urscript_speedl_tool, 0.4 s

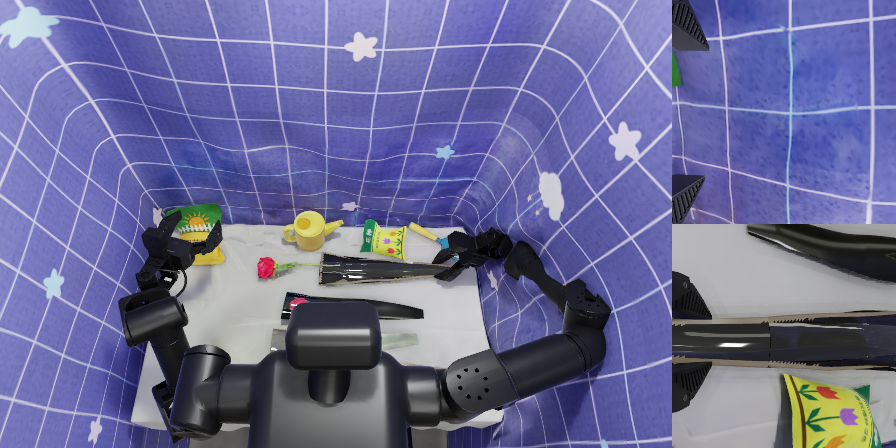R 335 1211 527, -47 88 0, -1 0 100, 41. L -358 973 585, 24 26 94, 97 1 -25, 108. Camera 1235, 1 87 50, 100 -1 0

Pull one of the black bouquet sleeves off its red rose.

speedl(in_tool([0.000, 0.002, 0.000, -0.01, 0.00, 0.01]), a=5) # right
rq_move(113) # right
speedl(in_tool([0.000, 0.000, 0.000, 0.00, 0.00, 0.00]), a=5) # left
rq_move(0) # left
